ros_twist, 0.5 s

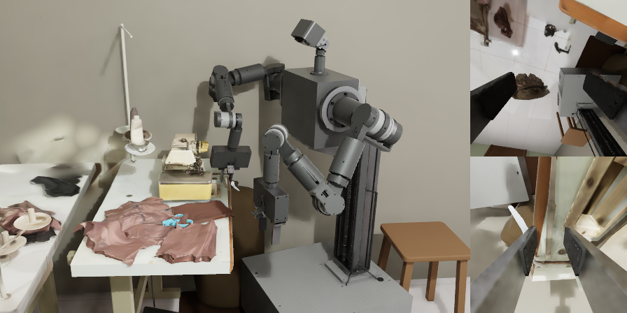R 315 -183 30, 6 -35 -94, 99 -9 10, 32. L 379 415 87, 1 1 -100, 2 -100 -1, 86. Camera 950 1679 845, -32 -88 -34, -94 34 0

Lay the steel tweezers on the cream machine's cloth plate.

right_twist: {linear: {x: 0.000, y: 0.000, z: -0.010}, angular: {x: 0.00, y: 0.00, z: 0.00}}
right_gripper: {position: 0.030}
left_twist: {linear: {x: 0.000, y: 0.000, z: 0.000}, angular: {x: 0.00, y: 0.00, z: 0.00}}
left_gripper: {position: 0.086}
